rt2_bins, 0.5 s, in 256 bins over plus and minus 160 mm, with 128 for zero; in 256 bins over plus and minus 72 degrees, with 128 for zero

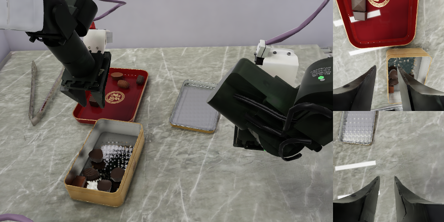R 214 -139 138, 81 -12 -58, -15 -99 1, 27. L 348 191 105, 36 -12 -92, -19 -98 5, 44. Camera -138 12 516, 73 2 -68, 0 -100 -2

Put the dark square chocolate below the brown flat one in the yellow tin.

0 128 128 128 128 128 128 181 193 147 97 133 129 126 132
